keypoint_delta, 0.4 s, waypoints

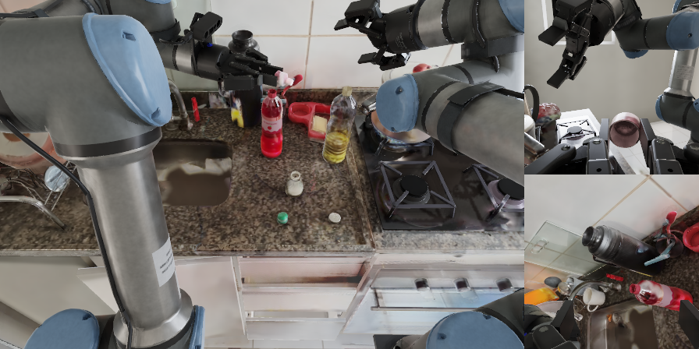R 174 343 645, -55 52 65, 65 76 -5, 87. L 22 386 593, 92 0 -38, -38 0 -92, 28. Camera 758, -1 76 65, 100 1 0

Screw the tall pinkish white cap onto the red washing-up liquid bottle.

R465534509486431484428467493 L500500500511500526489500474
